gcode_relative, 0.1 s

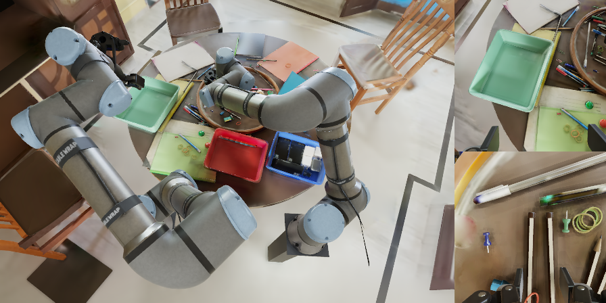R 607 52 21, 1 0 -100, 85 -53 0, 41. L 366 361 393, 46 0 -89, -1 -100 -1, 87. Camera -200 7 1017, 48 2 -88, 5 -100 1

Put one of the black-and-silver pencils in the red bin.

T1 G91 G1 X0.0 Y0.0 Z-1.1 A0.0 B0.0 C0.0 S40.8
T2 G91 G1 X0.0 Y0.0 Z0.0 A0.0 B0.0 C0.0 S87.6
